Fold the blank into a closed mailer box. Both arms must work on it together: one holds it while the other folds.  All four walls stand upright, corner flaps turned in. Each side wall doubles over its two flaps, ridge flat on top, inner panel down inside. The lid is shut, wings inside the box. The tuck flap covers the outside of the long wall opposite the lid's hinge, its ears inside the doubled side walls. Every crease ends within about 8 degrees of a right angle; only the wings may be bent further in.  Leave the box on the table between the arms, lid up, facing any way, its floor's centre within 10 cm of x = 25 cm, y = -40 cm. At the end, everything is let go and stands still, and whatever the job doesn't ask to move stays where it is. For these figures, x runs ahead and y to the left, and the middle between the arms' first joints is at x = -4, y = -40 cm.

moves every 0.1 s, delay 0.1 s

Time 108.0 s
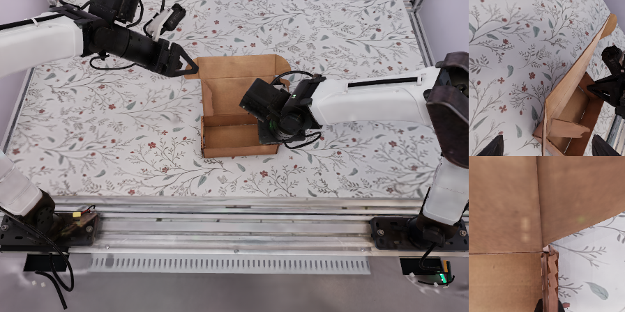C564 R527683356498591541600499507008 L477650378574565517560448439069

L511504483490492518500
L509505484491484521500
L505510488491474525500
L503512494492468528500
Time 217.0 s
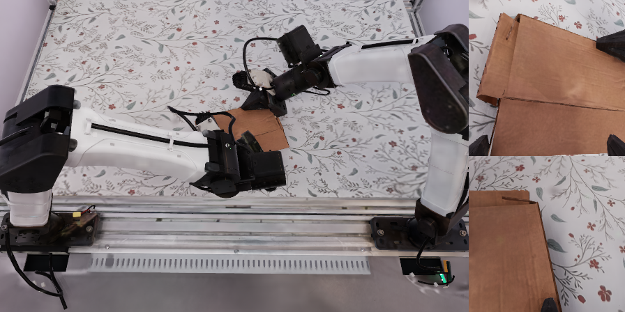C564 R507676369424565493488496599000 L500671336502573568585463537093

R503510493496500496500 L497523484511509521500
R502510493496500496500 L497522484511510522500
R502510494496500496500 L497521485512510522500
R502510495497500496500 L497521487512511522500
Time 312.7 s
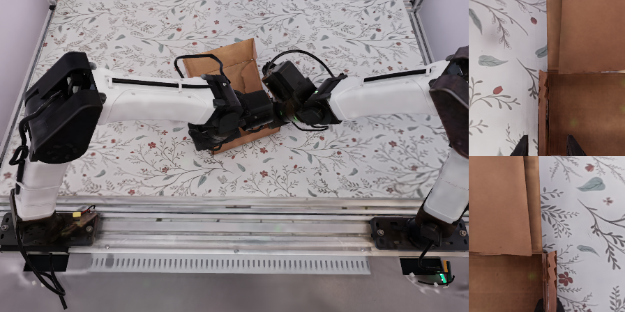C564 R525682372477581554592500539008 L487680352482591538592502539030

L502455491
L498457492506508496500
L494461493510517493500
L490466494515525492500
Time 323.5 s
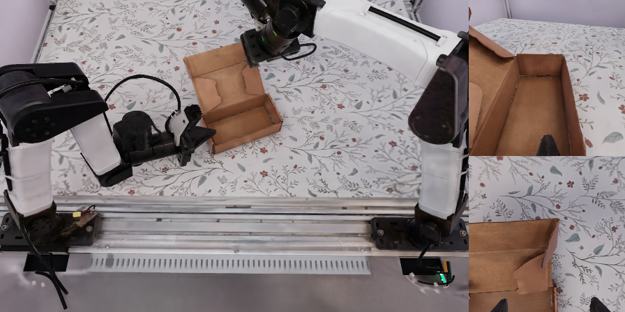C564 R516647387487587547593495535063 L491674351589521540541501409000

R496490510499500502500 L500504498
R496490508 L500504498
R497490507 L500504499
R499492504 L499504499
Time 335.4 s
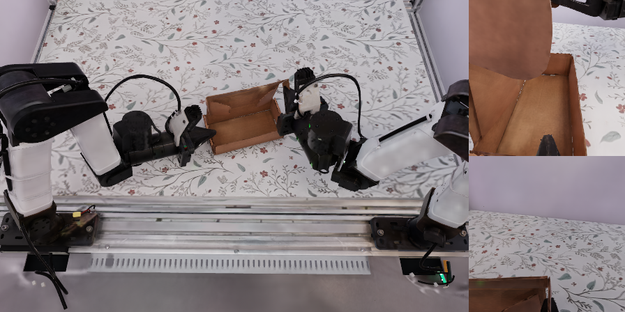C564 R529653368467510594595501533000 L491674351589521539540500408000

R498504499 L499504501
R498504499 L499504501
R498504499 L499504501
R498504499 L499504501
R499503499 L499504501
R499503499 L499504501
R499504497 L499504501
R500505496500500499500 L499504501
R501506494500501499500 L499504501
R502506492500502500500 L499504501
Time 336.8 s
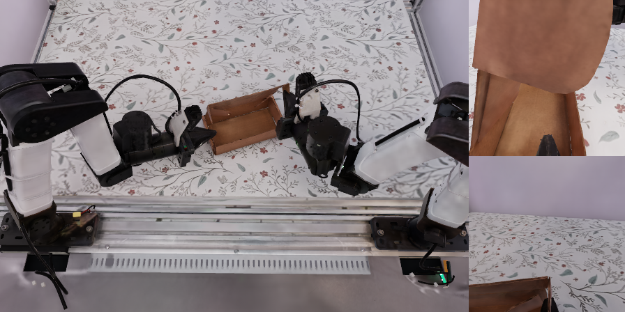C564 R529656366468510594595505531000 L491674350590521539540500408000

R506501493504505497500 L498504502
R507498494504505496500 L498504502
R507496494505506496500 L499504502
R507496495505506496500 L499504502
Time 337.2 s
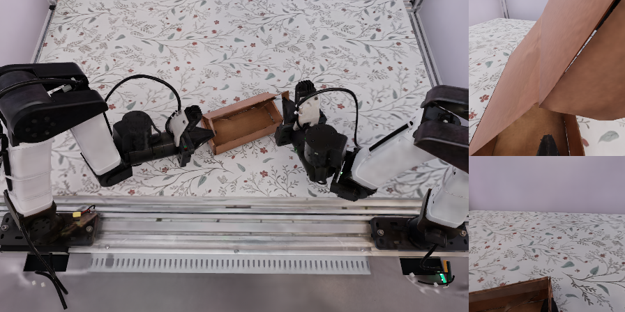C564 R529658363469511594595506530000 L491674350590521539540500408000

R507494497505505496500 L498504502
R507493498505505496500 L498504502
R506492500504504495500 L498504502
R506491500504504496500 L498504502
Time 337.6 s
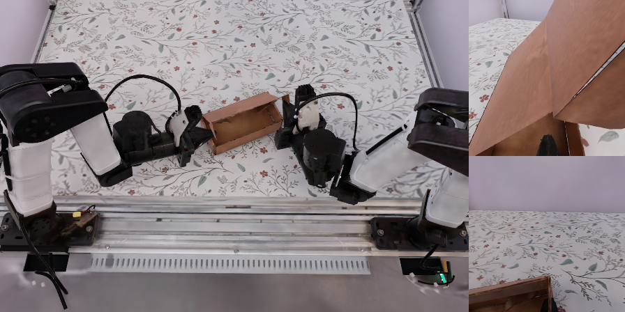C564 R529659362470511595595506529000 L491674350590521539540500408000

R506491501504504496500 L499504502
R506491501504504496500 L498504502
R505491500504503496500 L499504502
R505492501504503496500 L498504502
R505492502503503497500 L498504502
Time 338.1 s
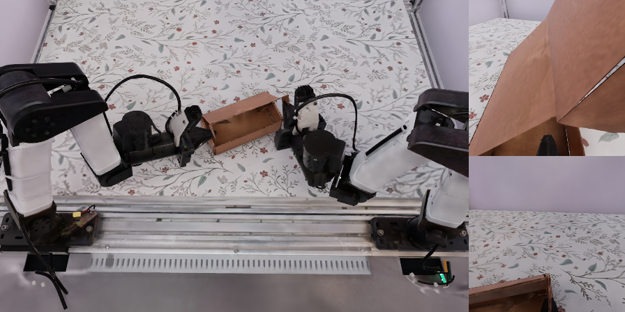C564 R529659362470510595595505529000 L491674350590521539540500408000

R506494502503503498500 L498504502
R506495503502504499500 L498504502
R507496503501504500500 L498504502
R507497503501504500500 L498504502
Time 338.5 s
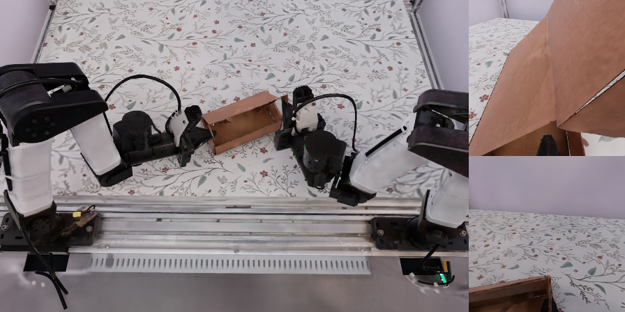C564 R529658361470509595595502530000 L491674350590521539539500408000

R506497503501503500500 L498504502
R504499502 L498504502
R502501501 L498504502
L498504502
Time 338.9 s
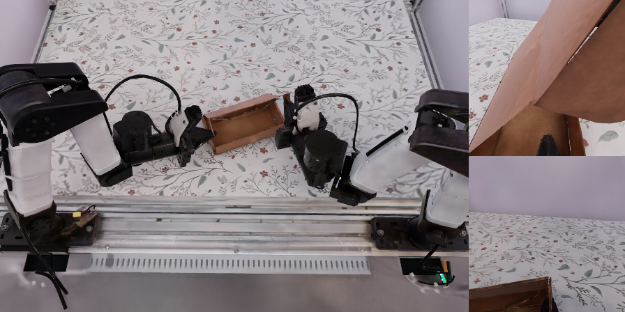C564 R530657362472507596596502528000 L491674350590521538539500408000

L498504502
L498504503
L498504503
L498504503
L499500502
L499497502501499501500
L499493502502499500500
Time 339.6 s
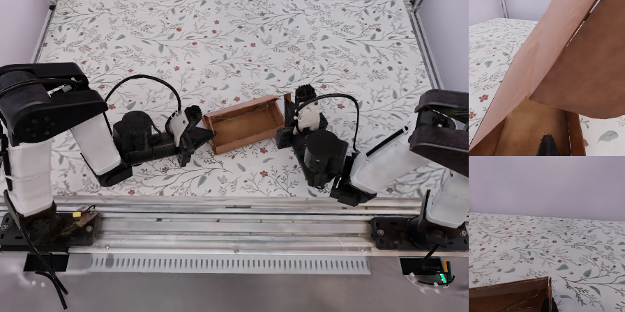C564 R530657362472507596596502528000 L491674350590522538539500408000

L498489503502499499500
L497486501503499498500
L497483501504499497500
L493481499504498497500
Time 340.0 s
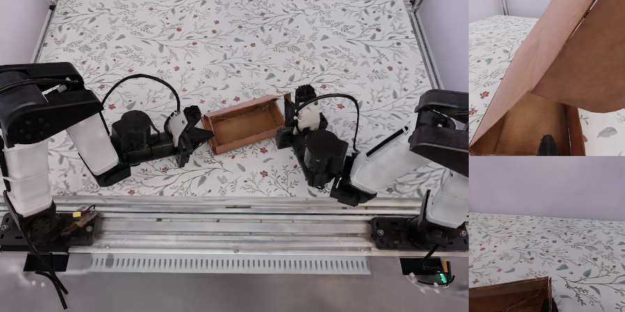C564 R530657362472507596596502528000 L490675350589523538540499408000

L490479500504498496500
L485478499504497496500
L484476500505497496500
R499502499 L487469503507496493500
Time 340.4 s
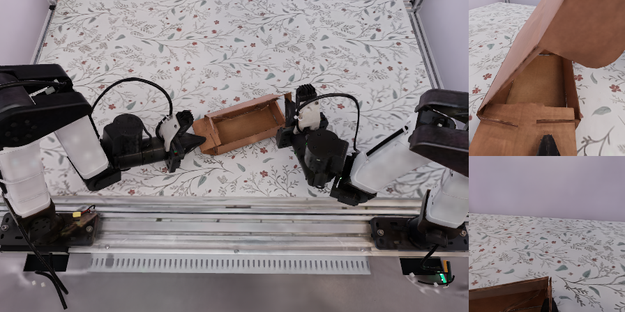C564 R530657362473507596596502527000 L483679346587532538541497409000

R498502498 L492452511512496487500
R498502498 L502438520515497485500
R498502499 L507434524515499486500
R498502499 L512434525514501488500
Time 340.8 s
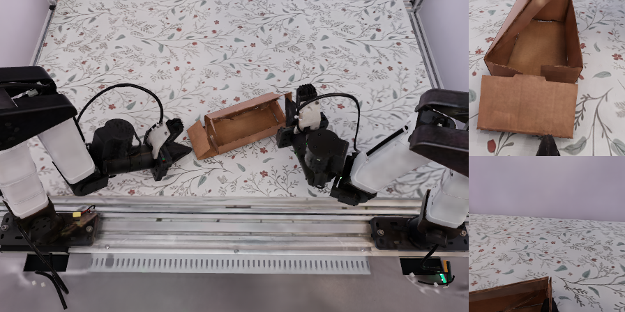C564 R531657362473507596596502527000 L476682344583541538545494411000

R498502499 L513438524513502490500
R498502499 L514444524513503493500
R498502499 L513447523512504494500
R498502499 L513446524512504495500
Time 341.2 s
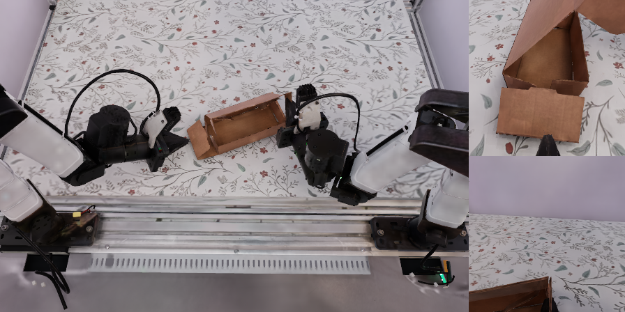C564 R531657362473507596596502527000 L474678346581545537545492411000

R498501499 L513445525513505495500
R498501499 L514444525513505495500
R498500499 L514444524514505495500
L514445524514505495500
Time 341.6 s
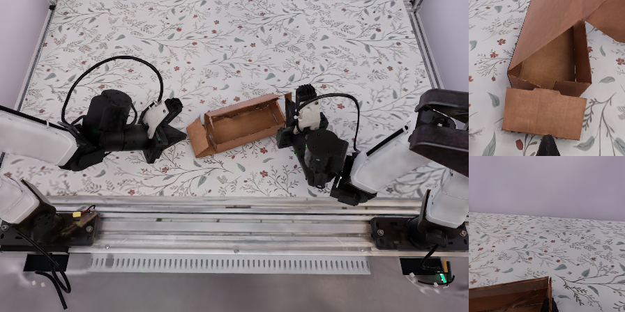C564 R531657362473508596596501527000 L473676349579552533543490410000

L514444525514505495500
L519440528515504493500
L524436530516504492500
L525438527518504490500
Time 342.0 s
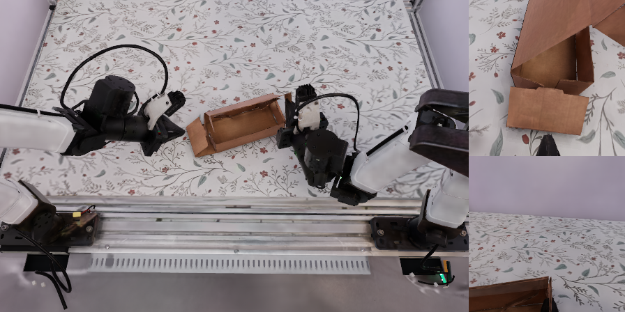C564 R531657362473508596596501527000 L473674350575560528542489410000

L530438527518503488500
L534440526519503487500
L533441526519502486500
L537445527519502486500
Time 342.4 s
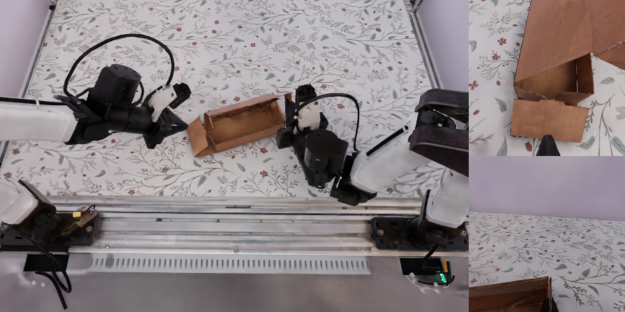C564 R531657362473508596596501527000 L475671352574562526541488409000

L536450526519501486500
L537452527519500486500
L533449528519499486500
L533445530520498484500
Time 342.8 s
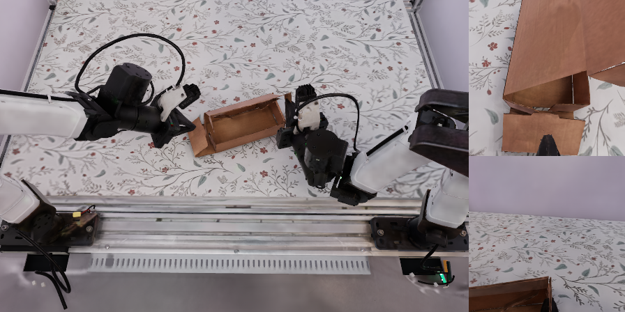C564 R531657362473508596596501527000 L479672352574564523538488408000

L531441531521498483500
L532443530521499483500
L533444530521499483500
L533442530521499483500
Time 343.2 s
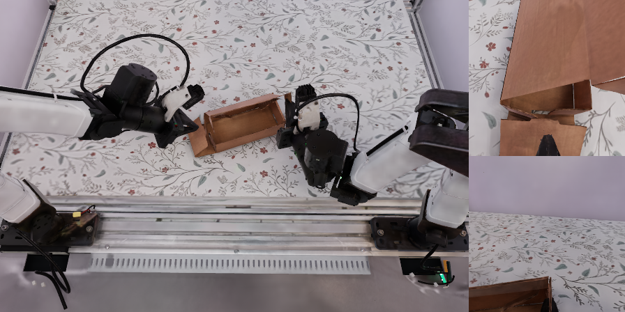C564 R531657362473508596596501527000 L480673352573564523539488409000

L531441530521499482500
L529439529521499482500
L528440529520499482500
L530441529520499482500
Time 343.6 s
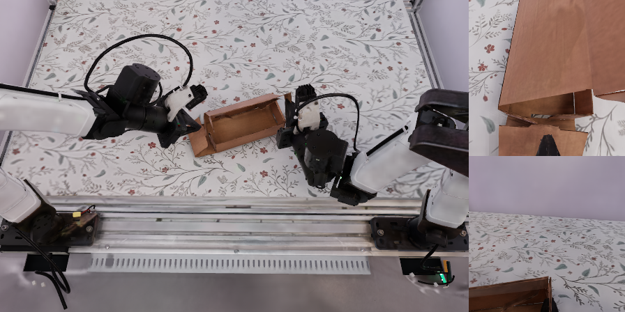C564 R531657362473508596596501527000 L481673353573564523539489408000

L530441529520499482500
L531445527519499483500
L527454523517499485500
L525457521516499486500
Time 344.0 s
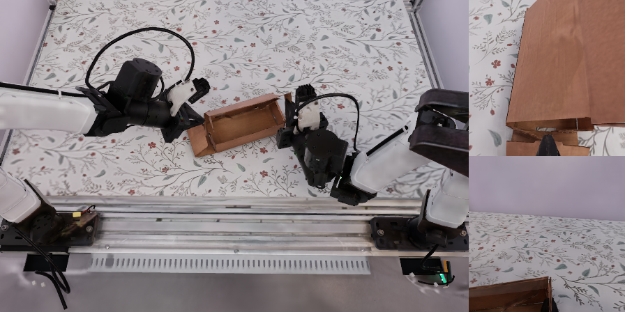C564 R530657362473508596596501527000 L484670355575561526539491408000

L523456522516499486500
L522454522516499485500
L522453522516499485500
L521454521516499485500
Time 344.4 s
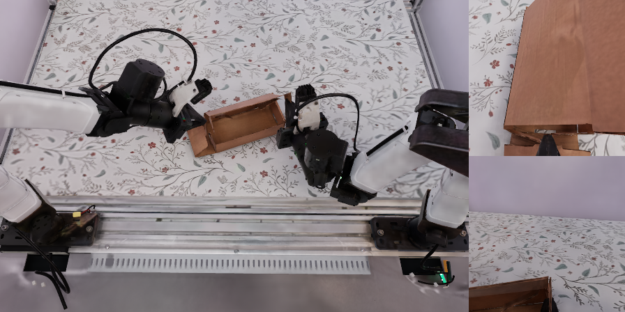C564 R530657362473508596596501527000 L485670355574562526539491408000

L521455521516499485500
L520457519515500486500
L517463516513500488500
L513469512511500489500
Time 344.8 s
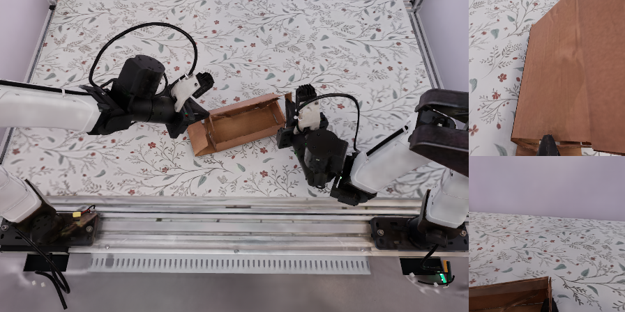C564 R531657362473508596596501527000 L487667358576558529540494408000

L513470510510501490500
L512472508509501490500
R498500499 L511474507508502491500
R497500499 L510476505507502492500
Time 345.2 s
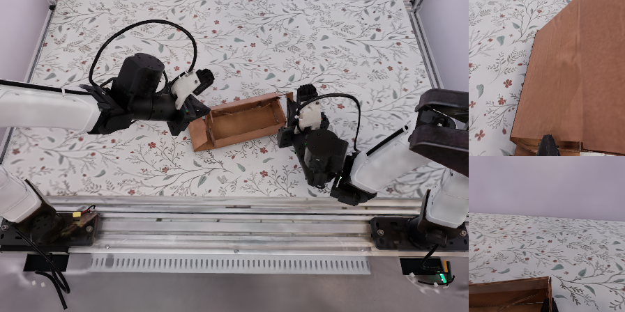C564 R532657362475508597597501525000 L487665359577555532541497409000

R496500499 L509479504506502493500
R496501498 L508482503505502494500
R495501498 L507484502505502494500
R495502497499497500500 L506487502504502495500
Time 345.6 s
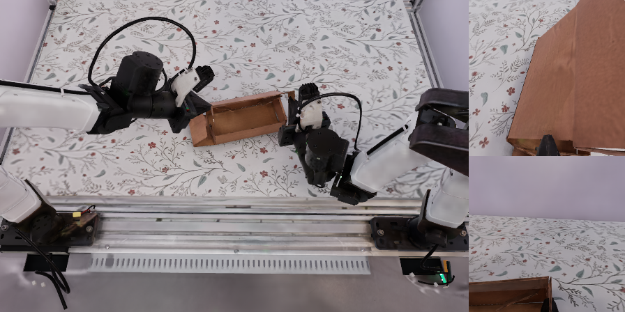C564 R532657363477507597597502523000 L488662360578552534540498409000

R494503497499497499500 L505489501503502496500
R494503497499496499500 L505491500502502497500
R493503497499496498500 L504492499502502497500
R493503497499496498500 L504493499501502498500
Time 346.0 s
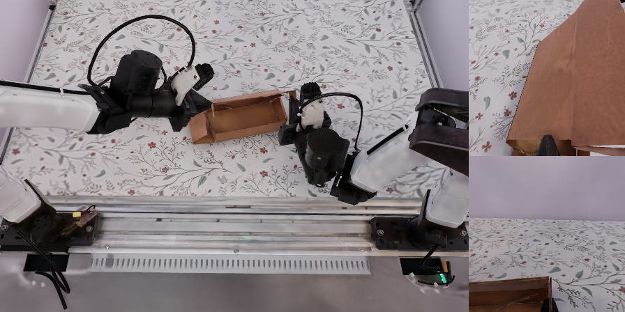C564 R533656363478506597597504522000 L489661361579550535541499409000

R493504497499496498500 L504494499501502498500
R493504497499496498500 L504494499
R493504497499496498500 L504495499
R493504497499496498500 L504495499
R492504496499496498500 L504495499
R492504496499496498500 L504496499
R493504497499496498500 L503496499
R492504496499495497500 L503496499
R492504496499495497500 L503497498
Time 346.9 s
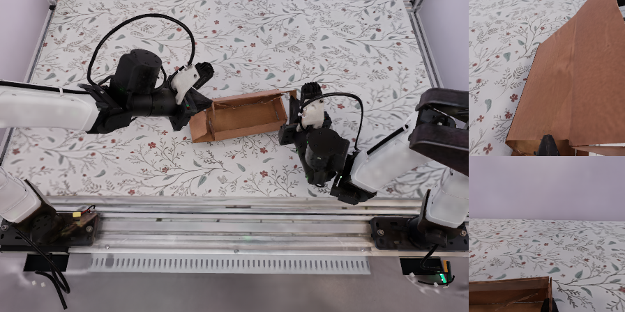C564 R533656363478506597598504522000 L489660361580549535541499409000

R492504496499495497500 L503497498
R492504496499495497500 L503497498
R492504496499495497500 L503497498
R492504496499495497500 L503497498
R492504496499495497500 L503497498
R492504496499495497500 L503497498
R492504496499495497500 L503497498
R492504496499495497500 L503497498
R492504496499495497500 L503498498
R492504496499495497500 L501500497
R492504496499495497500 L500502497
R491504496499495497500 L498504497
R492504496499495497500 L496506496
R492504496499495497500 L492511494
L483527494496499506500
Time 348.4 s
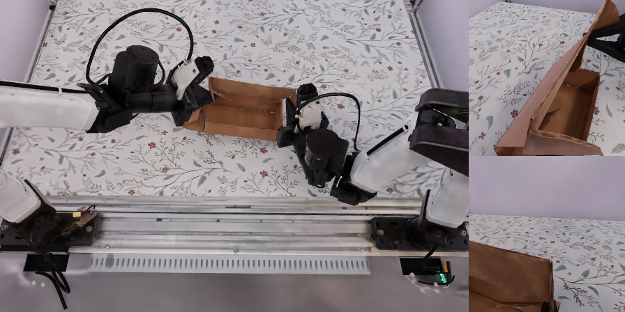C564 R530657362471508595596503529000 L492654362585540535537502407000

R508499504500505500500 L475541494492496511500
R510498505500507500500 L469551493490495514500
R510498504501506501500 L464555492488494515500
R509496504501506501500 L461556492488494516500
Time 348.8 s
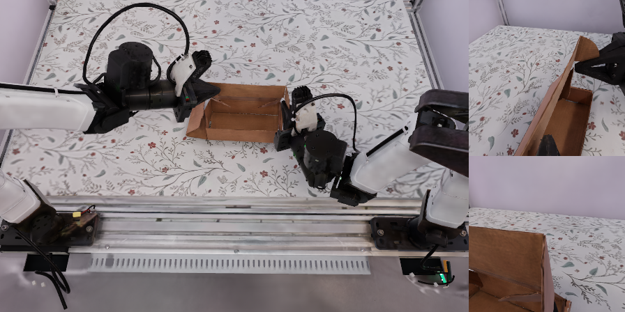C564 R529658361469509594595501532000 L493648361589532533534505406000

R507495504501505502500 L458555494488493516500
R505496503501504502500 L456553493488494516500
R502496502501502502500 L457553492487494517500
R500496501 L458553491486494517500
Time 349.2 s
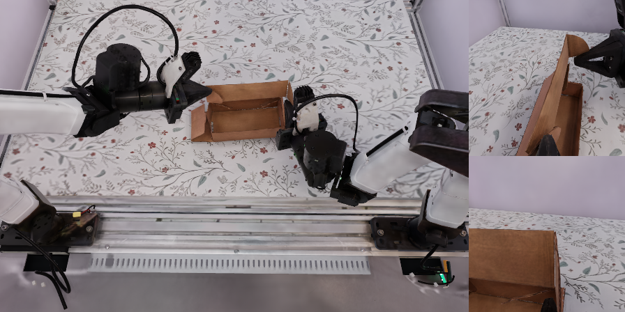C564 R530658362472509596596500528000 L488647360589531534534506406000

R499497500 L461556490485494518500
R499498500 L465562490483494518500
R499498500 L469566491482494519500
L472568492482494519500
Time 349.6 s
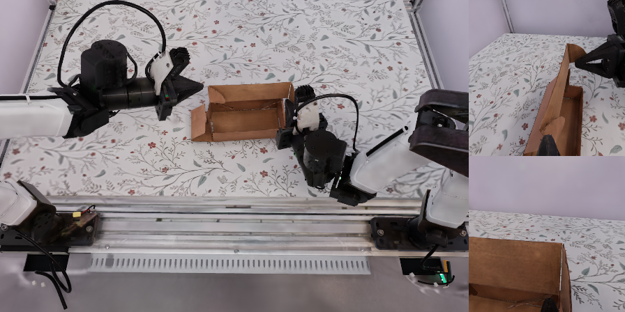C564 R530658362473508596596501527000 L485644360589528535534508406000

L472568492482494519500
L473567493482493519500
L472566493482493518500
L473562493483493518500
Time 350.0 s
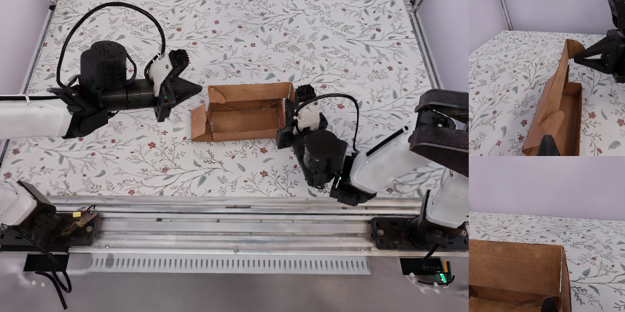C564 R530657362473508596596501527000 L483646359589531534534507406000

L473548493486494515500
L476530493489496512500
L481521493492497509500
L486516493493498507500
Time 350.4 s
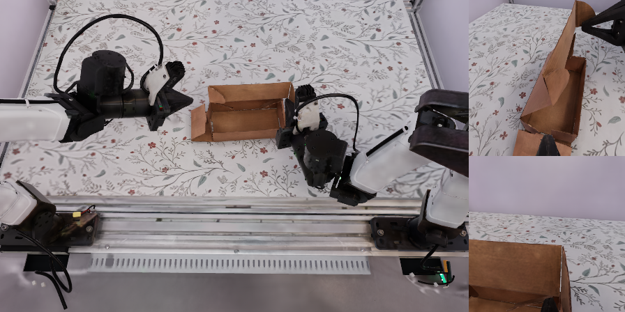C564 R530657362473508596596501527000 L478655359584541536538503407000

L490517492493499507500
L491520492492499507500
L491520492492499507500
L492519493493499506500
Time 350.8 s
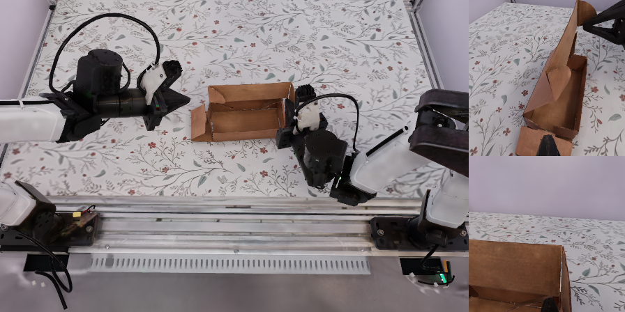C564 R530657362473508596596501527000 L477654359584541536538503408000

L492517493493499506500
L494513495495499505500
L496508497496500503500
L498504499
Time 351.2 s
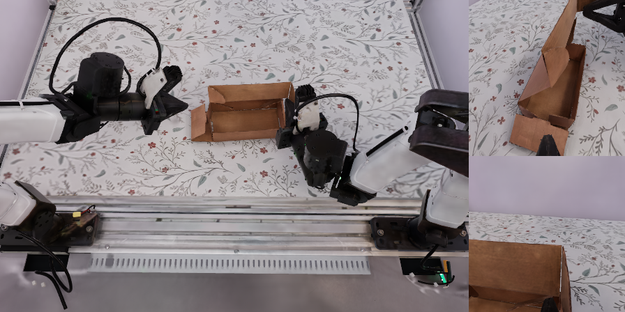C564 R530657362473508596596501527000 L475658357582546534538500408000

hold
hold
hold
L501498500
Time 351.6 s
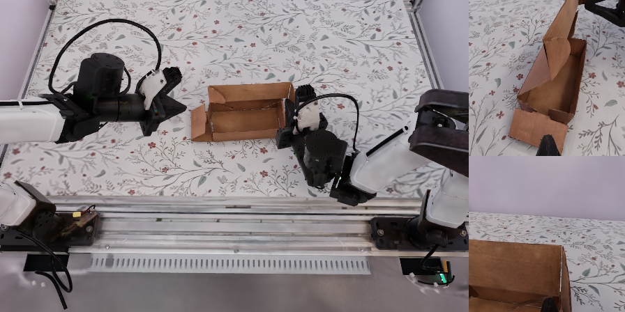C564 R530657362473508596596501527000 L474659357581548533539499408000

L501498500
L501498500
L501498500
L501498500
L501498500
L501498500
R501500495 L500504503500503501540
R503499490 L498509506500506502540
R505499483 L497514509500509503540
R508499477 L498517509499511503540
R510498472 L500516508499513503540
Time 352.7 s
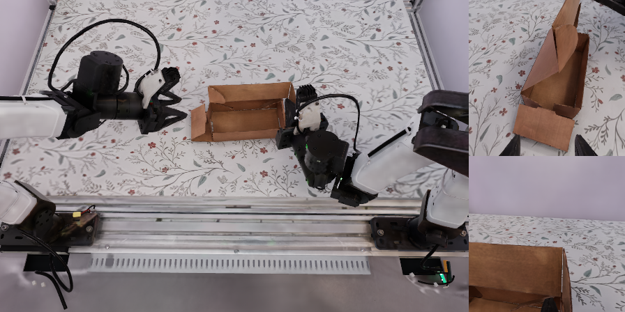C564 R530656360472507596596503528000 L473662359581550531536500407051

R513495472499502498500 L500515506499514503536
R511491480496496494500 L500515505499515504516
R509490487493489490500 L499517503499515504508
R506492492491483486500 L500519500498514504500
